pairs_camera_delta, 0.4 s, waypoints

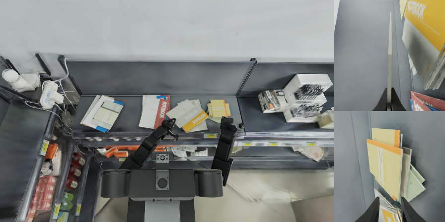R 377 55 1312, -3 -44 90, -2 90 44, 26. L 47 58 1264, 65 -60 47, -9 55 83, 3. Camera 1238, 3 -50 -87

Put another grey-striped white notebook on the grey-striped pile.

R: position x=+0 y=+0 z=+0 rotation rx=+0.3 ry=-0.1 rz=+0.1 grip=+1 | L: position x=+57 y=+0 z=+30 rotation rx=-3.5 ry=-0.4 rz=+5.2 grip=-3
